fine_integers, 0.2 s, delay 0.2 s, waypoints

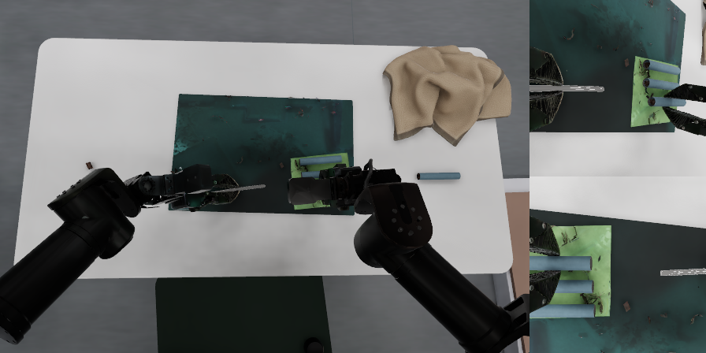R 408 -228 35, 15 8 -99, 99 -2 14, 17. L 426 -16 17, 4 -70 -71, -100 -5 -1, 6. Camera 308 -34 850, 17 -7 -98, -10 -99 5
40824,-22781,3548,22013,21659,2520,1732,42572,-1617,1737,18121,-17266,7548,632

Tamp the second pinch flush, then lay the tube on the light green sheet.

40824,-22781,2148,22024,21675,2457,1060,42572,-1617,1737,18172,-17236,7501,0
